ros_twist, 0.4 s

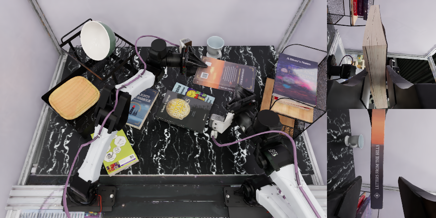R 283 -220 287, 89 44 -15, 16 2 99, 60. L 426 -130 255, -11 -99 5, 18 3 98, 22. Camera -172 10 975, 50 1 -86, 1 -100 -1

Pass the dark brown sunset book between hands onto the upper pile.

right_twist: {linear: {x: 0.017, y: 0.023, z: -0.012}, angular: {x: -0.03, y: -0.01, z: -0.09}}
right_gripper: {position: 0.060}
left_twist: {linear: {x: 0.000, y: 0.000, z: 0.000}, angular: {x: 0.00, y: 0.00, z: 0.00}}
left_gripper: {position: 0.000}
